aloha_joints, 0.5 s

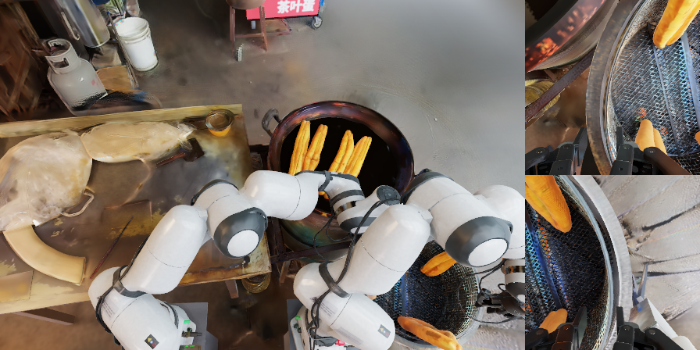R joints -40 34 -50 -120 38 131 -82, 26 -801 100, 5 8 -100, -53 -84 -9, 35. L joints -43 51 -33 -83 27 128 -51, 251 -437 96, -5 -7 -100, -53 -84 9, 35. Camera -116 -41 1182, 53 -3 -85, -3 -100 2
[-0.751, 0.894, -0.584, -1.455, 0.476, 2.241, -0.884, 0.39, -0.690, 0.593, -0.868, -2.098, 0.672, 2.292, -1.437, 0.39]

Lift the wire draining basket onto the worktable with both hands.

[-0.759, 0.915, -0.579, -1.426, 0.477, 2.232, -0.877, 0.39, -0.704, 0.606, -0.849, -2.084, 0.678, 2.293, -1.434, 0.39]
